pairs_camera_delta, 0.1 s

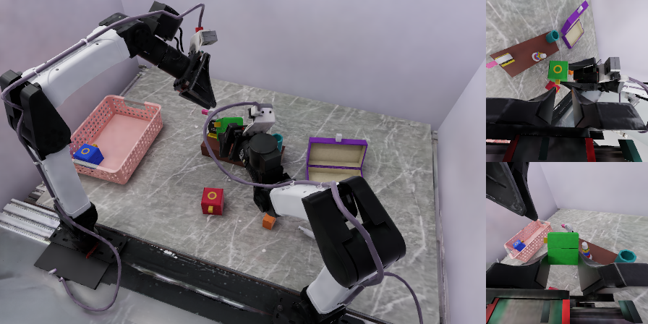R -30 -71 835, -37 -70 61, 89 -9 45, 54. L -82 -150 789, 79 41 46, 49 6 -87, 36. Camera 799, -1 -62 -78

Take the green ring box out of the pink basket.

R: position x=+16 y=-5 z=-2 rotation rx=-8.1 ry=-2.3 rz=+20.7 grip=-41 | L: position x=+9 y=-3 z=+12 rotation rx=+0.8 ry=-0.4 rz=-0.5 grip=-1
